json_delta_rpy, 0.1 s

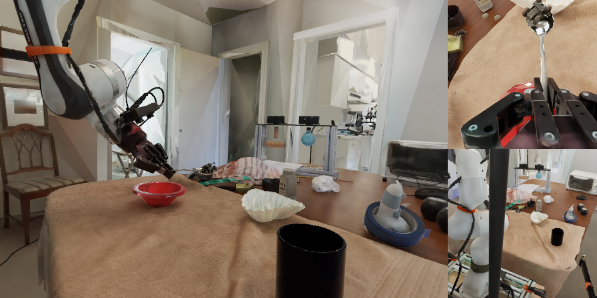R 504 192 106, 60 -44 -67, -73 -64 -25, 13. Camera 181 -386 239, 67 74 -9, 74 -67 4

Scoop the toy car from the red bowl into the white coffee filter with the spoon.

{"arm": {"position": {"x": 6.8, "y": -8.0, "z": -0.1}, "rotation": {"roll": 0.1, "pitch": 0.0, "yaw": -0.7}, "grip": 0.00}}
